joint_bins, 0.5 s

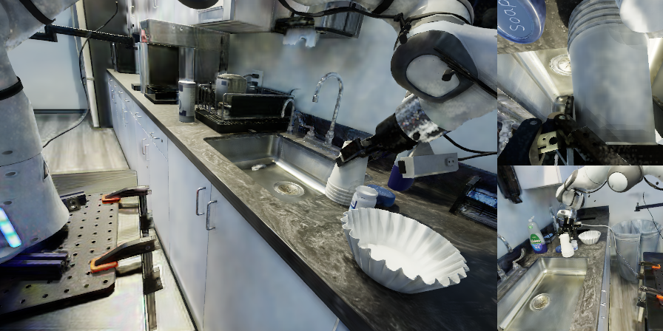R joints 4 52 -38 -76 65 89 -136, 680 -96 99, 2 67 -75, -100 2 -1, 71. Camera 194 -481 300, 43 81 -40, 90 -42 11

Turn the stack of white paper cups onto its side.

181 80 99 76 93 169 158 205
